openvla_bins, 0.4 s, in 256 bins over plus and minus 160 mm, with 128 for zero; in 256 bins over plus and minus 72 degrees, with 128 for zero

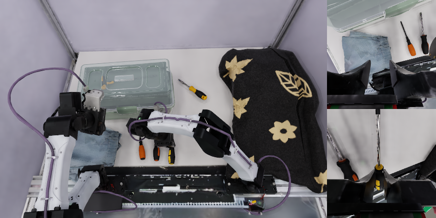R 33 154 946, 44 21 87, 90 -14 -42, 21. L -257 67 845, 18 -6 98, 97 20 -16, 45. Camera 948, -4 -50 -86

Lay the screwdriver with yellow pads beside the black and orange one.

129 137 144 128 128 127 0 128 128 128 128 128 128 136
